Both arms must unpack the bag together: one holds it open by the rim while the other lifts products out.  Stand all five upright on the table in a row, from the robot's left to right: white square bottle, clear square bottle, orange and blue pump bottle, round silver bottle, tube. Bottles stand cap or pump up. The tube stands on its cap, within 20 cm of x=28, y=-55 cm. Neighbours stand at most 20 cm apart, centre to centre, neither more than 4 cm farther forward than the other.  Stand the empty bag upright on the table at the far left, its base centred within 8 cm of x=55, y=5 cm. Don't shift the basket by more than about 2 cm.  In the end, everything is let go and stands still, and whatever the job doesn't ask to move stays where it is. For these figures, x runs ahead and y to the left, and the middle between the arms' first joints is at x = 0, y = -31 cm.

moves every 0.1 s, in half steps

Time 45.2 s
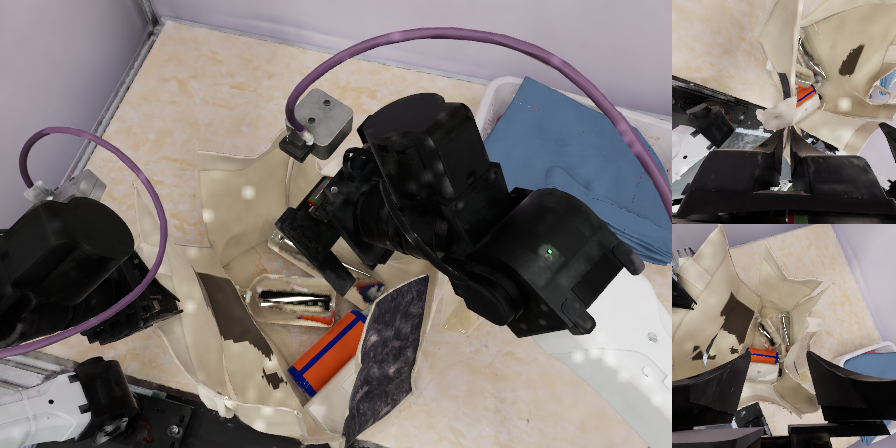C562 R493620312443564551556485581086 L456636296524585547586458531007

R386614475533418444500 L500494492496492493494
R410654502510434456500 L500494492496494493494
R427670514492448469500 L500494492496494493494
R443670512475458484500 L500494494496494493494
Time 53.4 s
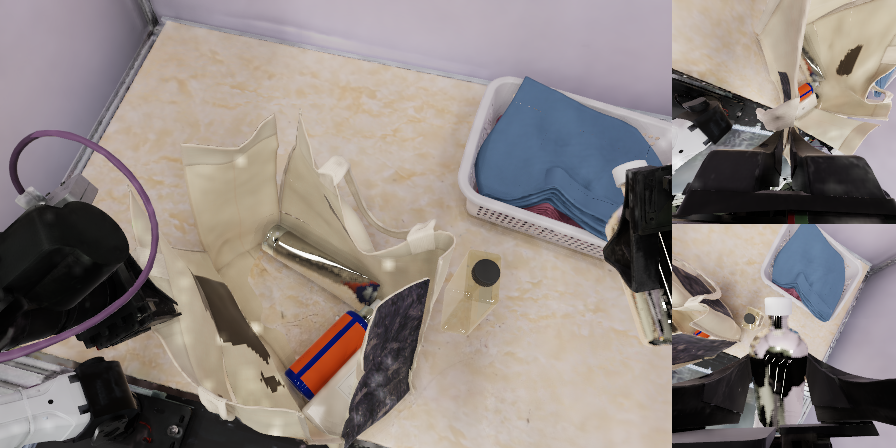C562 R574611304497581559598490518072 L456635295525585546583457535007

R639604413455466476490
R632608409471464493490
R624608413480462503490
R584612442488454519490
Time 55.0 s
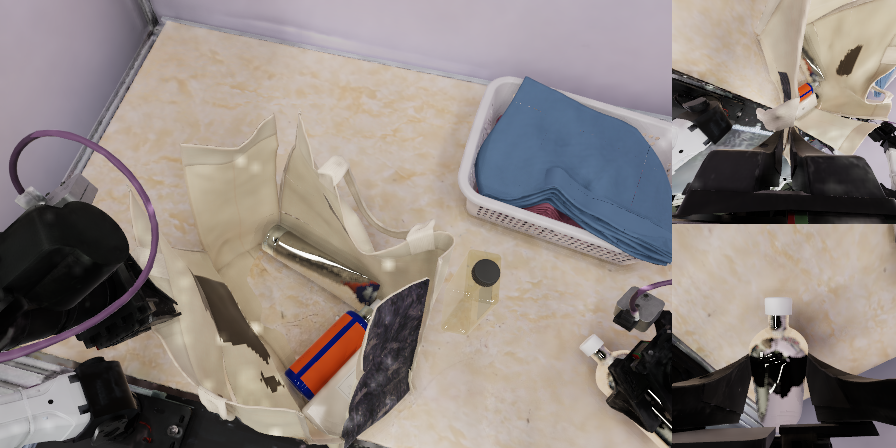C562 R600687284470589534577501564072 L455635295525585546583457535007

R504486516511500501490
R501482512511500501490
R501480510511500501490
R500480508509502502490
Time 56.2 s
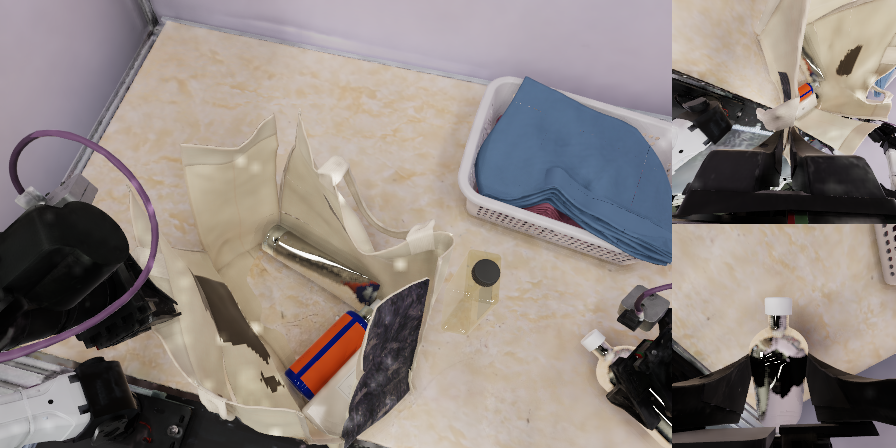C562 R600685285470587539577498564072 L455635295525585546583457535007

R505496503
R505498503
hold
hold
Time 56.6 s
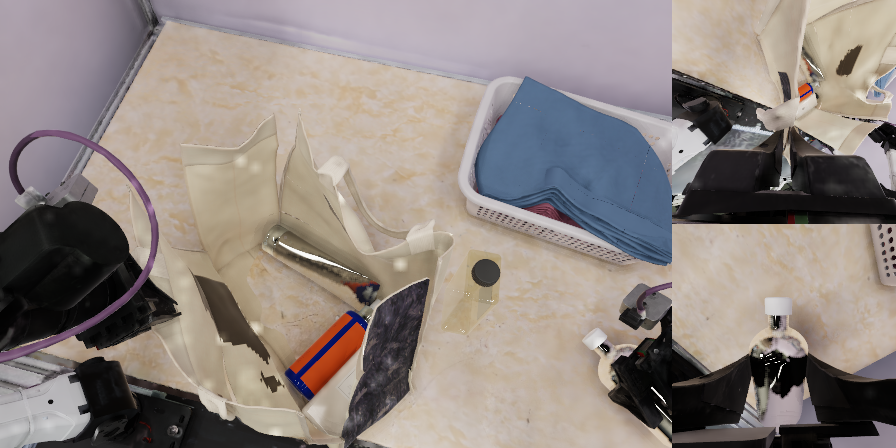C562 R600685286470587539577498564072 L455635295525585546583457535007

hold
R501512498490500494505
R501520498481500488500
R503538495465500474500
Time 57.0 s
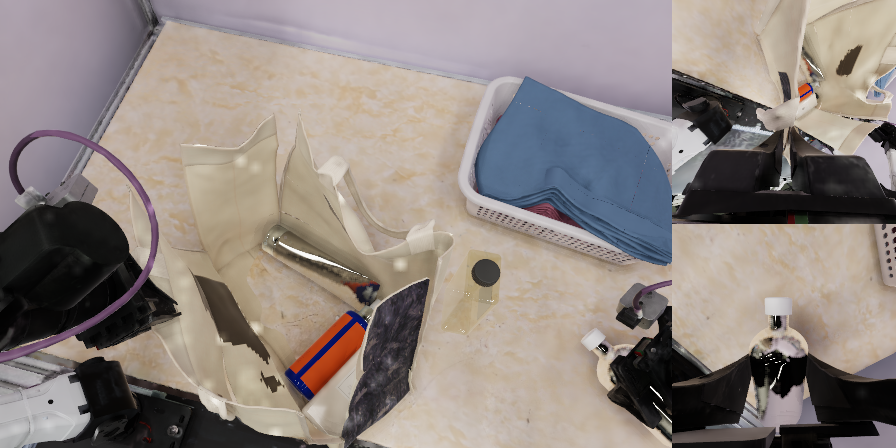C562 R599685286471589536575498566072 L455635295525585546583457535007

R507552494451504461500
R516556490440508451500
R524554482434512444500
R532542473431516441500
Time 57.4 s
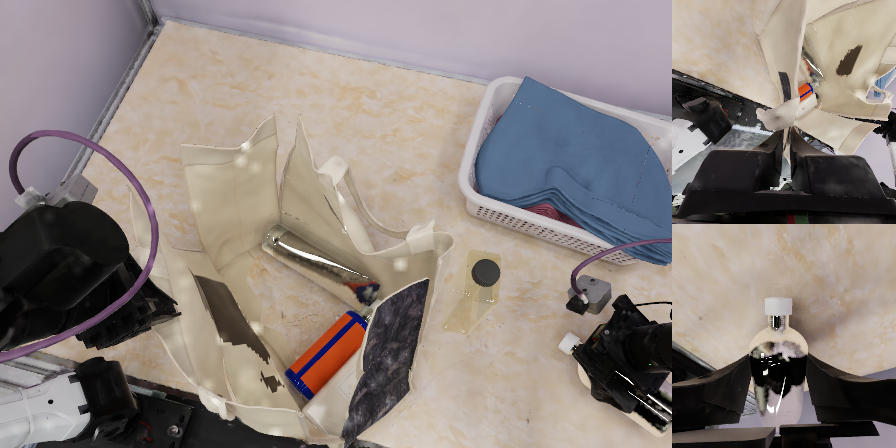C562 R596692287485598512571503570072 L455635295525585546583457535007

R539526474430516437500
R542516477433516432500
R536516472434512428500
R536514472448510435500
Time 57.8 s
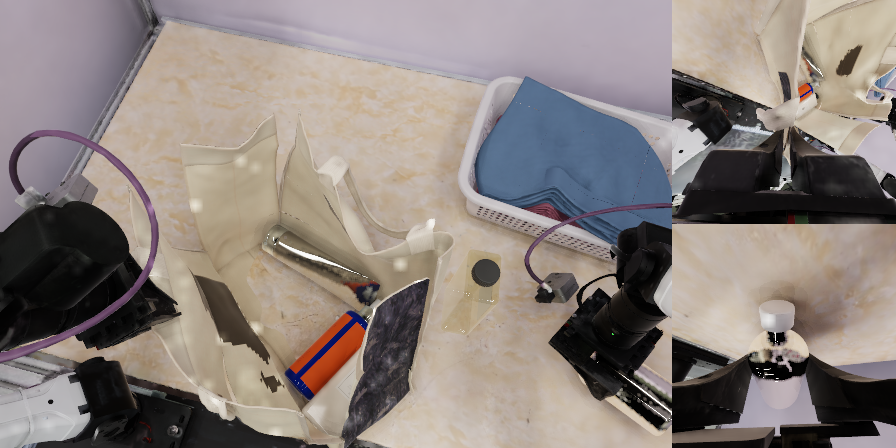C562 R597694287508598482573506568073 L455635295525585546583457535007

R533512475461506444500
R531510478477508458500
R530510480483506467500
R527508485489504474500
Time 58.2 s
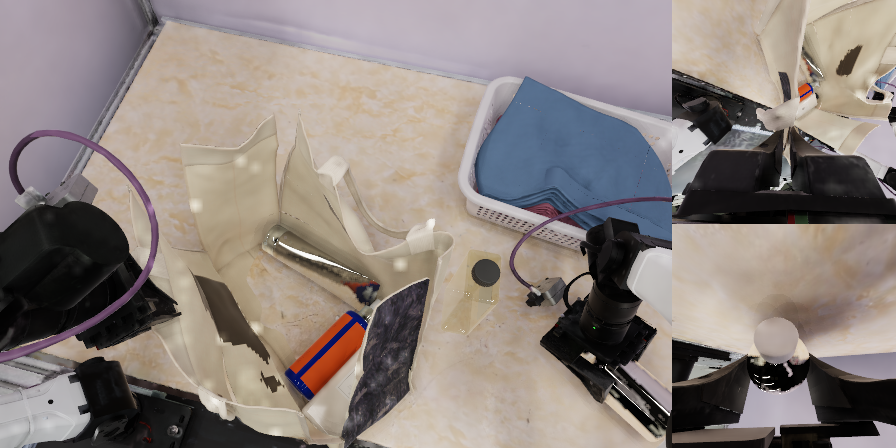C562 R599695286518594473575504566073 L455635295525585546583457535007

R524504488492500477500
R523502486490500478500
R522502482488498478500
R522502482489498480500
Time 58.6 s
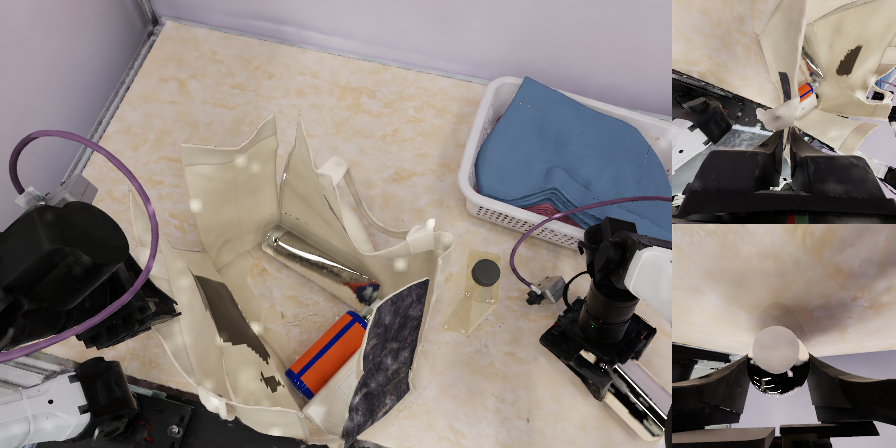C562 R599696286521594473576502565072 L455635295525585546583457535007

R520500482489498482500
R518500483492498485500
R516500483493498489500
R511498487494498493500
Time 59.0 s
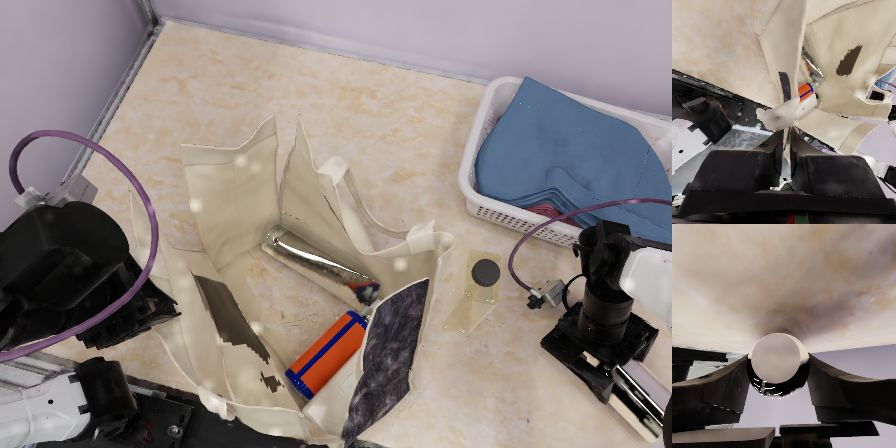C562 R601696285527592471576498565072 L455635295525585546583457535007

R506498490
R502498493
R500498494
R499498494
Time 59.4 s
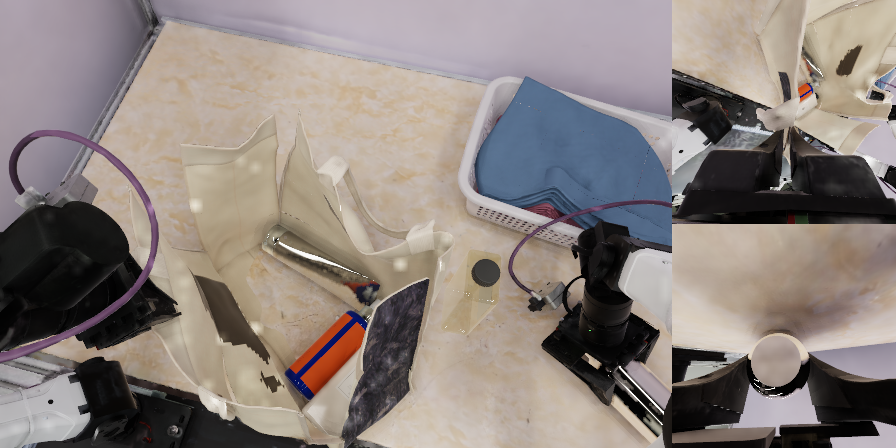C562 R602696285528591470576498566072 L455635295525585546583457535007

R497498497
R497498497
R497498497
R497498497
R497498497
R497498497
R497498497
R497498497
R497498497
R499498496
R499476496498500500490
R499454496
R497412503501500504490
R498372515510502506490
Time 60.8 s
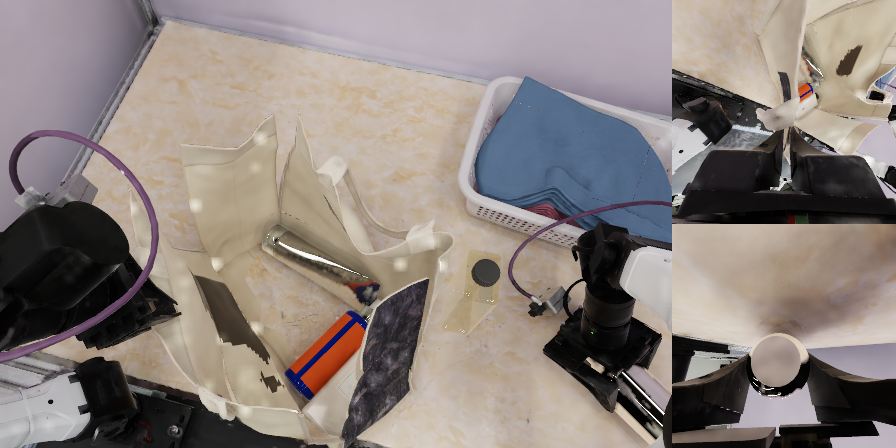C562 R601692282527590466576503565072 L455635295525585546583457535007

R489354540539508525490
R479356549565514543490
R470394545580516562490
R460428547588514573490
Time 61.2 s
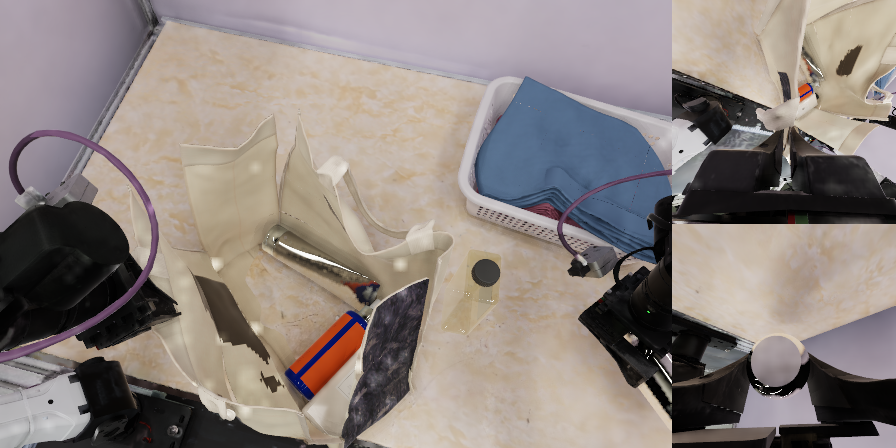C562 R601673288509599490582498558072 L455635295525585546583457535007

R452460562601510573490
R450474581613508571490
R452490595622510566490
R460490611633514561490
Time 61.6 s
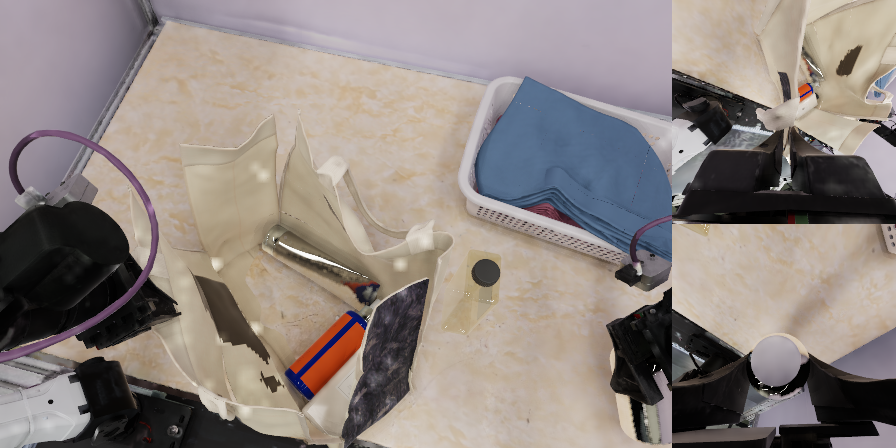C562 R595674286477594527589509545072 L455635295525585546583457535007

R471484623634508551490
R483470628636502542490
R495448625622494525490
R504442613606488512490
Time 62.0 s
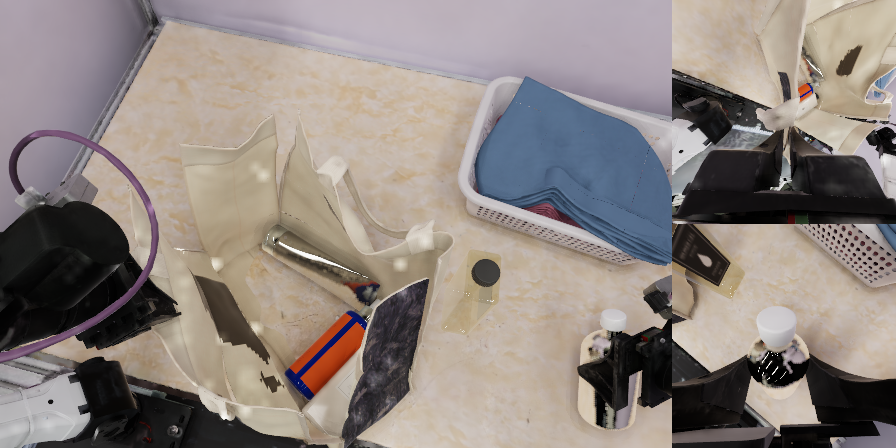C562 R590678292464568564592514537073 L455635295525585546583457535007

R509440593582486500490
R516438580568486493490
R518438570558488492490
R515440560550490494490
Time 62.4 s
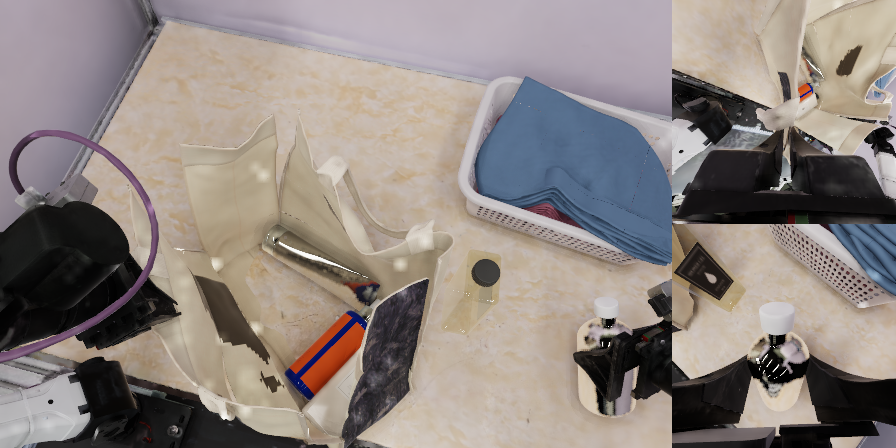C562 R590678297463559572591509540072 L455635295525585546583457535007

R512442555546490495490
R508442549545490497490
R506444548543490497490
R503450543537490499490
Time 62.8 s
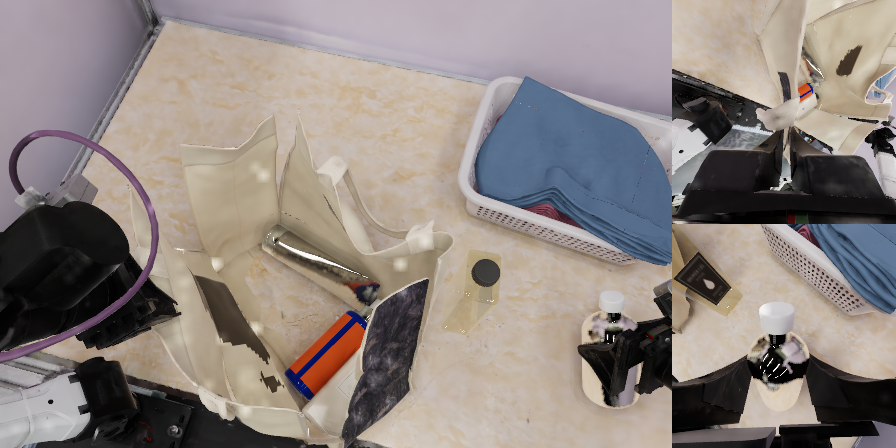C562 R592676299463554575591505541072 L455635295525585546583457535007

R499456535531490498490
R497462528527492499490
R497468521521492501490
R496474516515494500490
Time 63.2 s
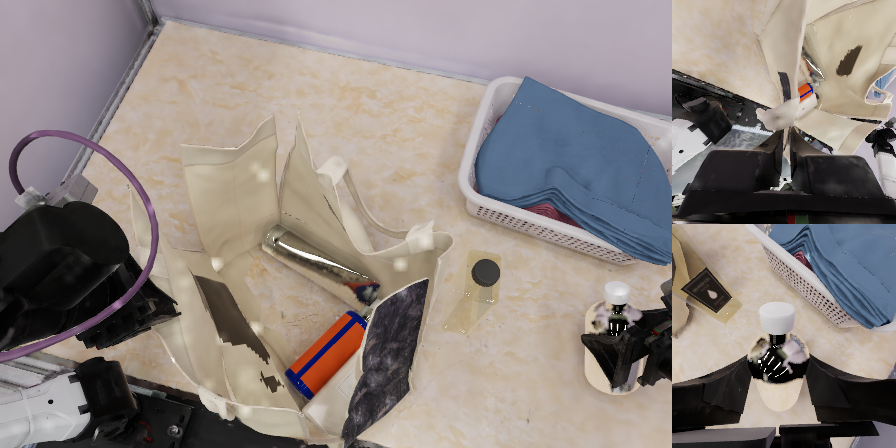C562 R592673302462548579590500543072 L455635295525585546583457535007

R494482510511496501490
R498488507506498500490
R501492504
R500496500
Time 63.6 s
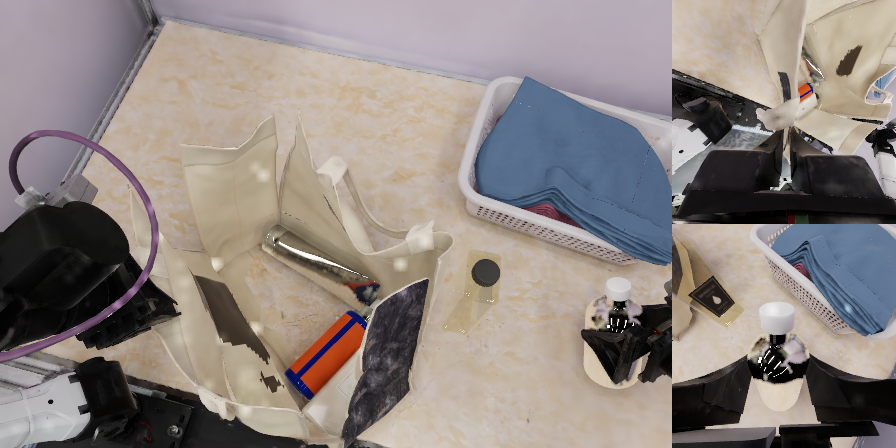C562 R592671303460544580590499545072 L455635295525585546583457535007

R502498500
R502498500
hold
hold
R495494512507500504506
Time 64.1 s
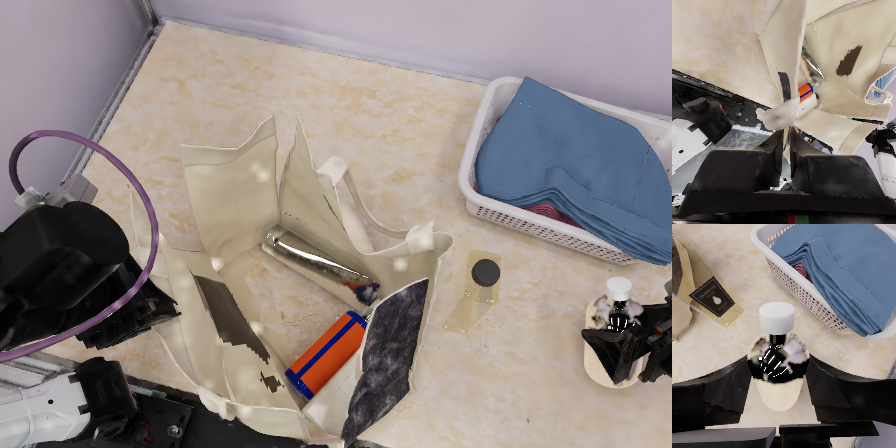C562 R592671303461544581590499544072 L455635295525585546583457535007

R487488524517500510500
R485490531526500514500
R479498530531500517500
R479508524529498517500
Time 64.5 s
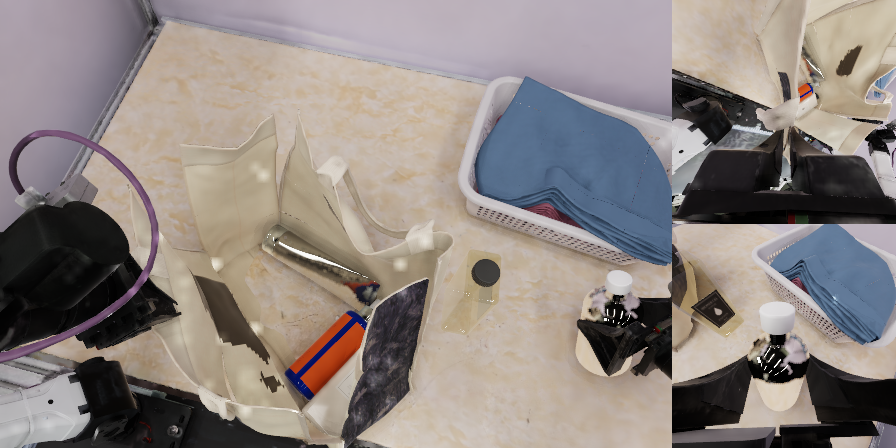C562 R590671306460533585590500543072 L455635295525585546583457535007

R487512522529498515500
R497516519525498510500
R500526515518498506500
R502532508513500501500
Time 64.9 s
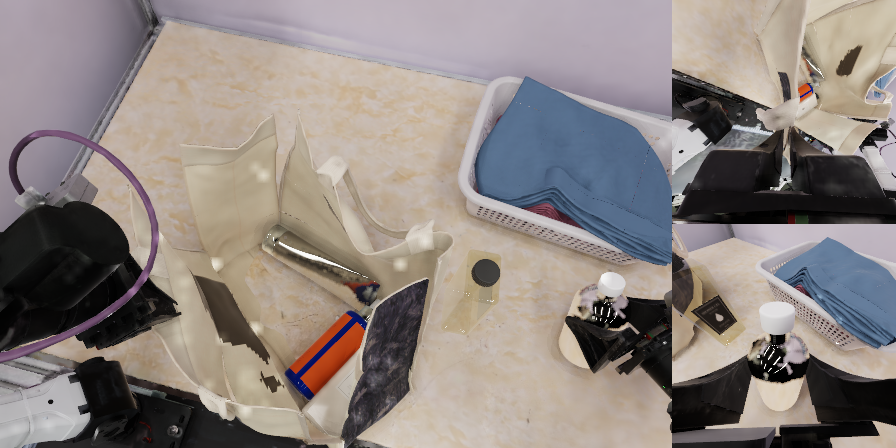C562 R589674308457521588590502544072 L455635295525585546583457535007

R505532505508500498500
R507528496505502497500
R511532487
R514534480498506499500
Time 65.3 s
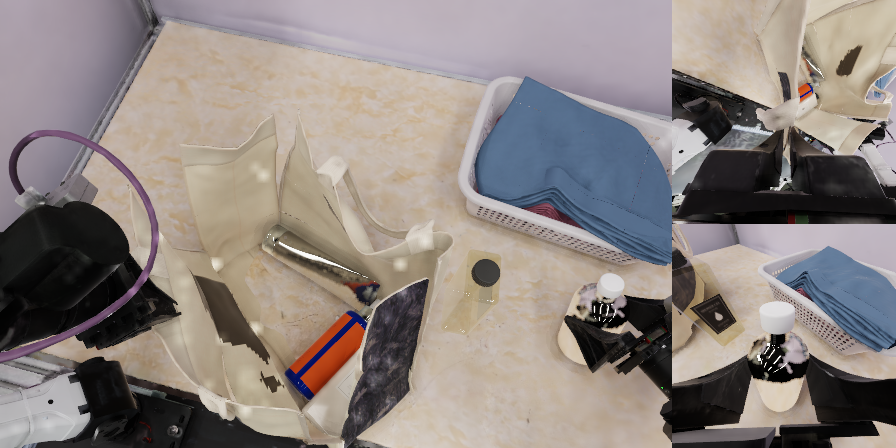C562 R589674308455516588589499546072 L455635295525585546583457535007

R514534476496506499500
R507536478494504500500
R507538478490506501500
R509540477488506501500
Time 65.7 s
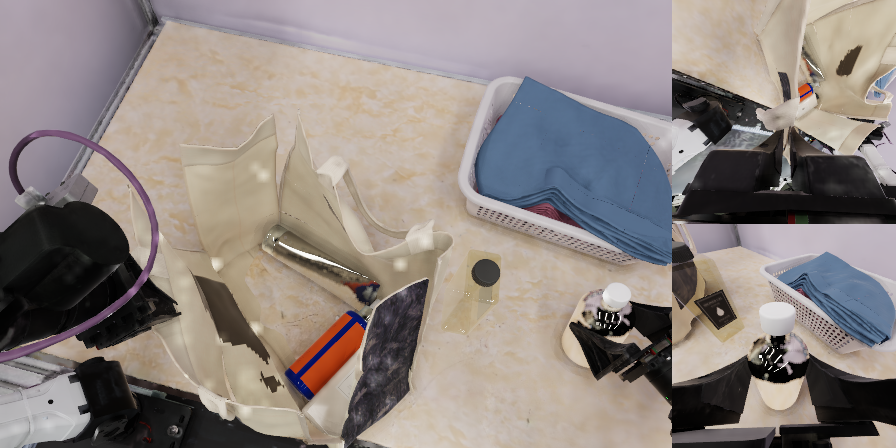C562 R590674305454514588588495547072 L455635295525585546583457535007

R509540479486508503500
R510540481484508504500
R508540482484508504500
R506540484484508504500
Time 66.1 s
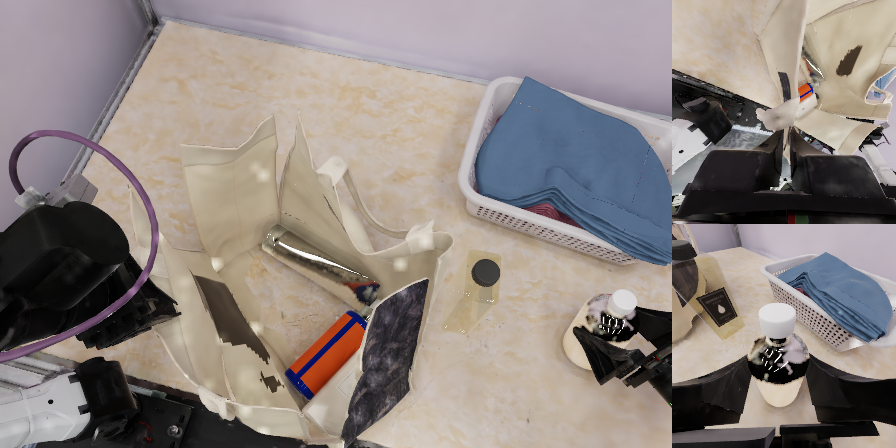C562 R591674304454513588588495547072 L455635295525585546583457535007

R505540486484508504500
R503540489484508502500
R504538491482508502500
R504538491483508504500
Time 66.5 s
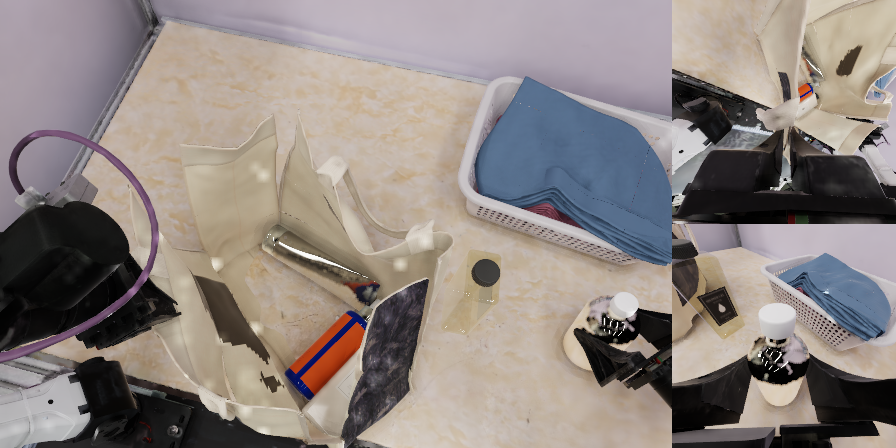C562 R591674304454513588588494547072 L455635295525585546583457535007

R504540491483508504500
R504538491483508504500
R502538491482508502500
R500538492482508501500
